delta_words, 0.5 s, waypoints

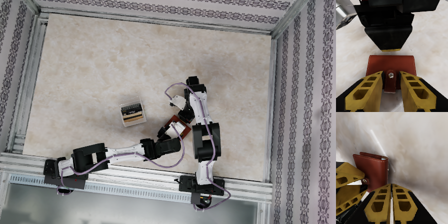R 76 1427 226, -20 94 -29, 56 35 75, 0. L 34 1418 174, 46 68 57, 77 1 -64, 29. Camera 1451, 0 98 18, 100 0 0

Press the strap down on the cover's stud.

R away 1 tipaway 0 L left 1 down 2 near 1 tipaway 0 open 1
